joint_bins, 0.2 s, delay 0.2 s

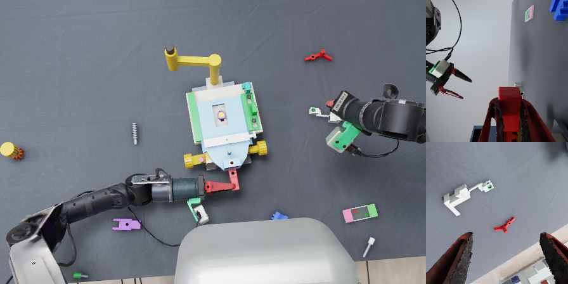R joints 39 120 -46 -27 -78 -68, 436 -283 217, 43 8 -90, 52 79 32, 55. L joints 6 145 -83 94 -30 45, 304 -12 89, -6 -100 0, 1 0 -100, 18. Camera 169 47 1035, 26 -3 -97, -10 -99 0

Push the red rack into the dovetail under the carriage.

128 128 128 128 128 128 143 127 129 126 128 127 127 38
